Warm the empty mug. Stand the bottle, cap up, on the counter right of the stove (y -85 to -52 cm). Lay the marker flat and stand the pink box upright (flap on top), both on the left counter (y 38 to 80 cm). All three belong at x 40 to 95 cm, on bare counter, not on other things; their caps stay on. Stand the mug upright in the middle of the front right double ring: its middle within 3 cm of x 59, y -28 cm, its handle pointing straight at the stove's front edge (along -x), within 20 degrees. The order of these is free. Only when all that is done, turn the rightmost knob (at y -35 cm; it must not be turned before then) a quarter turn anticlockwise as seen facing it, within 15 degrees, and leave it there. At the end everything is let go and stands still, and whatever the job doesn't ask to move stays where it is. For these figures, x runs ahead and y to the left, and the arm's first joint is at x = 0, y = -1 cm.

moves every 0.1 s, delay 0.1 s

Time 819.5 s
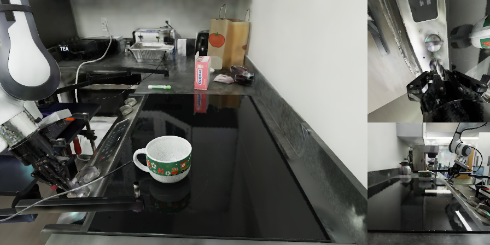C528 R432610362547588498588453489014e384457421

R497501503496491501490
R497501503498496501490
R497501503
R497501503
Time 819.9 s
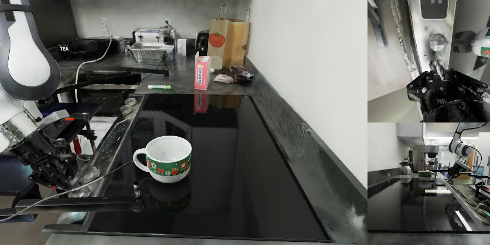C528 R432610362547588498588453496014e384457421

R497501503
R497501503
R497501503
R497501503
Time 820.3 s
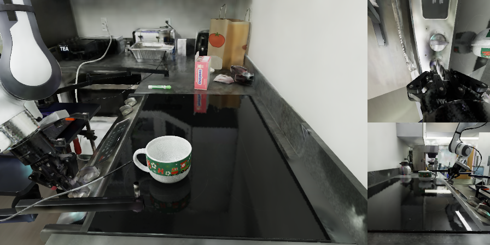C528 R432610362546589498588454498014e384457422

R497501503
R497501503
R497501503
R497500503501500500526
R496499503501500500526
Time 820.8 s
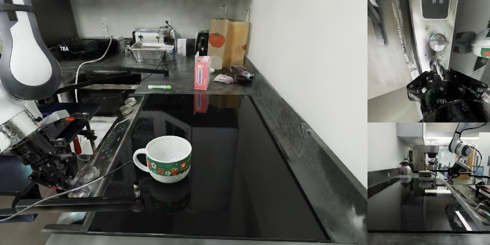C528 R432610362546589498589454497015e384457422

R492492503501500500525
R492482500500500499516
R488464499500499499540
R483446499499499498540
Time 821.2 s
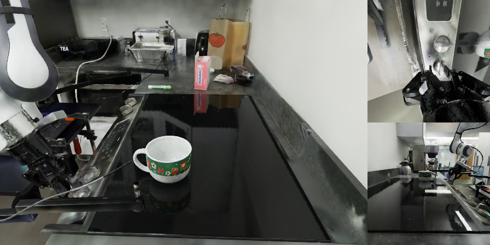C528 R428610363545589499589455497043e382455423

R481441500500500498540
R484441501500501497533
R492455502500502498524
R497469502499502498515
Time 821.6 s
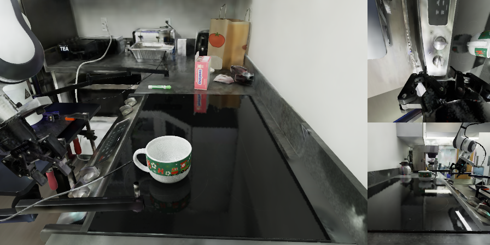C528 R422598363546589500589454498078e372450427

R501480501499502499507
R502487499
R503490496
R504490495
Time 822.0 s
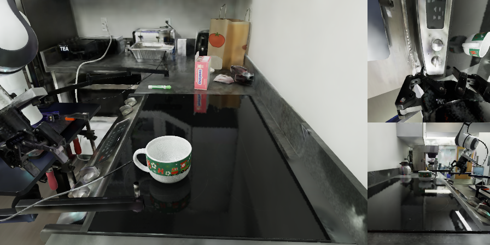C528 R421595364547588499588453497085e367447429

R505490495
R505491496
R504494498
R502498499
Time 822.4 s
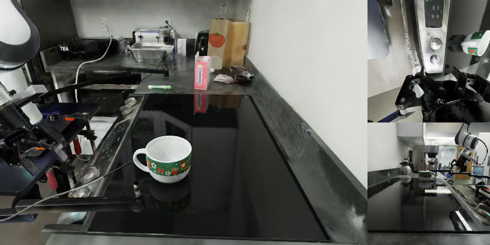C528 R422592363547588498588453497085e366446430

hold
R498503500
R498503500
R498503500
R498503500
R498503499
R499502499
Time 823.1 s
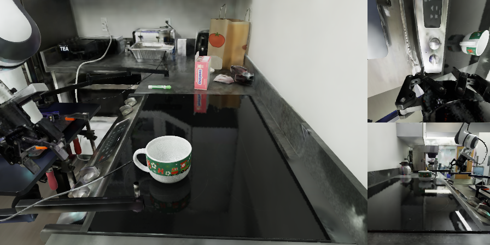C528 R422592363547588498588453497085e366446430

R499502499
hold
hold
hold
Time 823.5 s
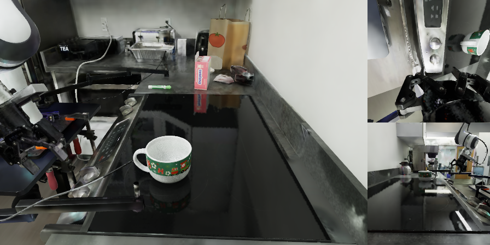C528 R422593363547588498588453496085e366446430

hold
hold
hold
R501499499
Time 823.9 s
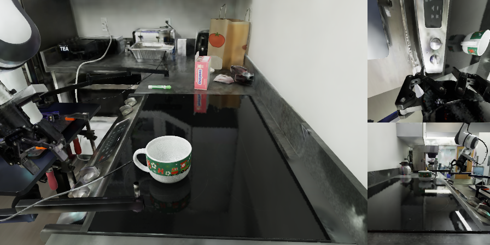C528 R422593363546589498588454496085e366446430

R501499499
R501499499
R501499499
hold
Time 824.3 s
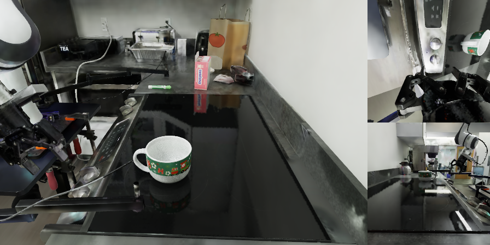C528 R422593363547589498588453496085e366446430

hold
hold
hold
hold
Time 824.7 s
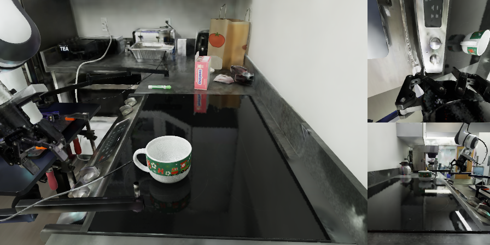C528 R422593363547588498588453497085e366446430

done
